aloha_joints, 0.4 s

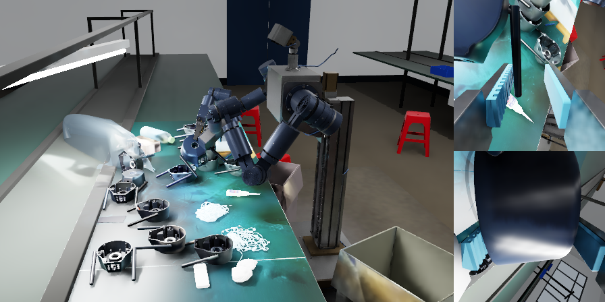R joints 149 -85 27 98 50 -60 82, 441 7 265, 31 76 -57, -10 62 78, 56. L joints -123 -90 124 -119 -62 100 -22, 346 84 284, -9 -76 -64, -75 -37 55, 28. Camera 490 1835 884, -10 -93 -34, -99 11 0
[-2.146, -1.577, 2.172, -2.078, -1.075, 1.744, -0.387, 0.30, 2.598, -1.477, 0.477, 1.709, 0.868, -1.046, 1.425, 0.61]

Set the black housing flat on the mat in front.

[-2.170, -1.543, 2.041, -1.936, -1.103, 1.741, -0.626, 0.30, 2.598, -1.477, 0.477, 1.709, 0.868, -1.046, 1.425, 0.17]
